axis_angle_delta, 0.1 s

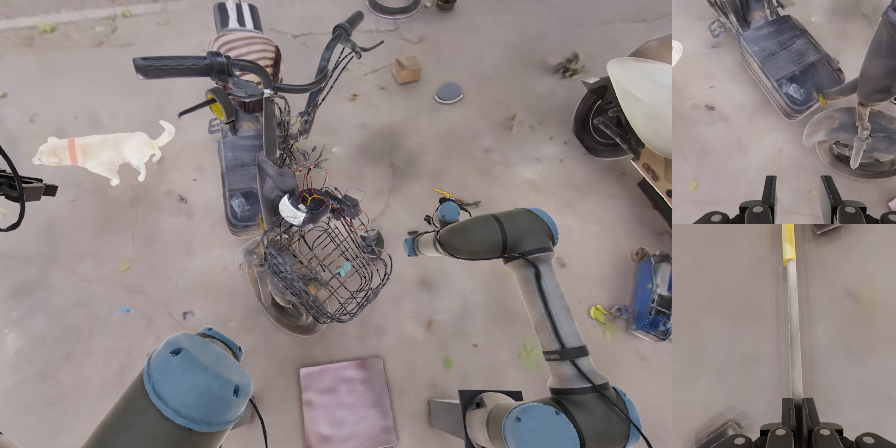R 739 -417 86, 27 -15 -95, -46 -89 1, 9. L 394 560 942, 42 -17 -89, -37 -93 0, 32. Camera 77 21 1467, 43 1 -90, 2 -100 0

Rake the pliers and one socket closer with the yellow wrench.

right position: -0.9 0.0 0.1; rotation: 0.12 0.03 0.99 1.3; gripper: 0.0
left position: 0.0 0.0 0.0; rotation: -0.13 0.16 -0.98 0.1; gripper: 3.1
